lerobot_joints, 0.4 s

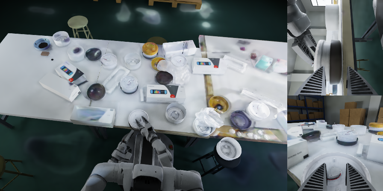R joints -110 -9 -27 -131 -8 -34 9, 471 87 96, 78 53 -34, 56 -83 0, 49. L joints 128 28 11 -100 79 -4 39, 376 138 19, 91 -41 0, 0 0 -100, 55. Camera -112 25 1411, 53 3 -85, 10 -99 2
{"right_j1.pos": -109.5, "right_j2.pos": -8.6, "right_j3.pos": -27.4, "right_j4.pos": -130.8, "right_j5.pos": -7.6, "right_j6.pos": -34.1, "right_j7.pos": 8.8, "right_grip.pos": 41, "left_j1.pos": 128.1, "left_j2.pos": 28.0, "left_j3.pos": 11.4, "left_j4.pos": -99.8, "left_j5.pos": 78.7, "left_j6.pos": -4.1, "left_j7.pos": 38.8, "left_grip.pos": 46}

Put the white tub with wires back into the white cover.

{"right_j1.pos": -109.3, "right_j2.pos": -8.4, "right_j3.pos": -27.8, "right_j4.pos": -132.3, "right_j5.pos": -8.0, "right_j6.pos": -36.0, "right_j7.pos": 9.0, "right_grip.pos": 43, "left_j1.pos": 128.1, "left_j2.pos": 28.0, "left_j3.pos": 11.4, "left_j4.pos": -99.8, "left_j5.pos": 78.7, "left_j6.pos": -4.1, "left_j7.pos": 38.8, "left_grip.pos": 46}
